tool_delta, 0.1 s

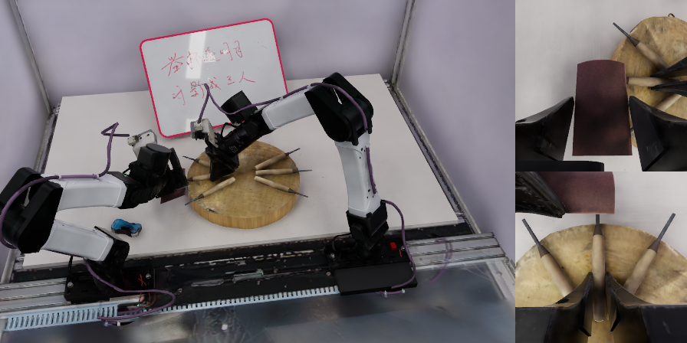R -122 977 1012, -76 64 -11, -13 3 99, 15. L -225 954 962, 5 50 86, 93 -34 14, 66. Camera 1041, 0 69 72, 100 0 0

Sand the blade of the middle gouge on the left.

R473488505504491505485 L503495500503501500480
